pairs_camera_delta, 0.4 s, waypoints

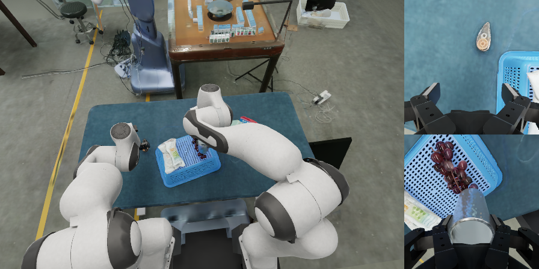R 6 42 999, -7 65 75, 95 28 -16, 51. L -336 87 1045, -13 30 94, 93 -29 23, 85. Camera 1146, -2 -48 -88

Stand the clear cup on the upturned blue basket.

R: position x=-87 y=-15 z=+37 rotation rx=-0.1 ry=+0.2 rz=+0.0 grip=-40 | L: position x=+0 y=+0 z=+0
